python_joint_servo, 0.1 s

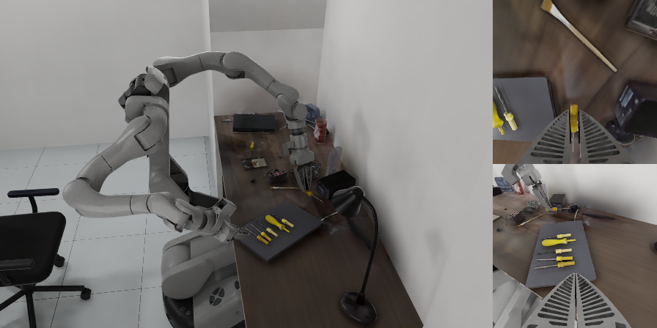R joints -150 -24 66 -141 32 -38 55, 287 -401 141, 66 35 -67, 47 -88 0, 0. L joints -18 6 128 -61 76 -40 24, 592 -88 81, 11 -40 -91, 87 48 -11, 14. Camera 122 -1543 1239, 12 82 -56, 99 -14 0
right.servo_j([-2.618, -0.414, 1.150, -2.463, 0.557, -0.661, 0.952])
right.gripper.move(0.000)
left.servo_j([-0.313, 0.109, 2.233, -1.071, 1.334, -0.695, 0.412])
left.gripper.move(0.014)

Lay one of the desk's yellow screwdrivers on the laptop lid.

left.servo_j([-0.330, 0.229, 2.191, -1.193, 1.236, -0.677, 0.347])
left.gripper.move(0.000)
